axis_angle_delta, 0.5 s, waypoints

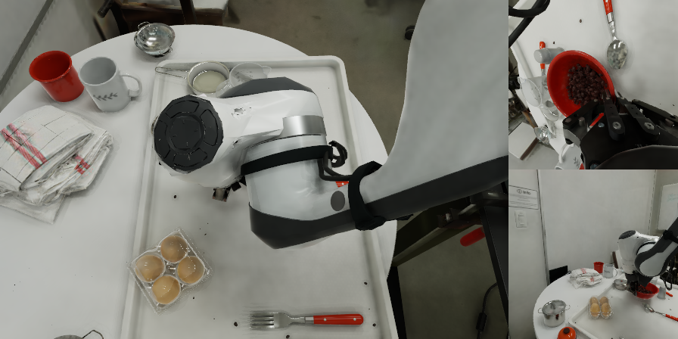R 621 14 67, -5 -38 -92, 18 91 -38, 5. Camera 567 308 645, 2 -45 -89, -100 -5 0

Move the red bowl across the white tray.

position: -1.0 -0.4 2.2; rotation: -0.61 0.79 -0.09 1.8; gripper: 0.0
